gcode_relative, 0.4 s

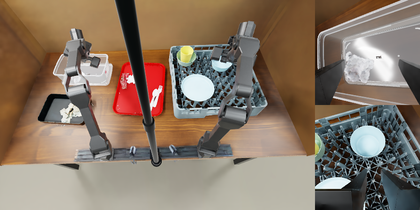R 389 -379 267, 54 -19 -82, -33 -94 0, 20. L 535 424 148, 45 35 -82, -15 -88 -46, 78. Camera -181 -22 859, 48 0 -87, -2 -100 -2

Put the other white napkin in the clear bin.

T1 G91 G1 X0.0 Y0.0 Z0.0 A0.0 B0.0 C0.0 S20.2
T2 G91 G1 X-20.2 Y-112.5 Z-8.5 A-4.6 B11.5 C-29.8 S81.5
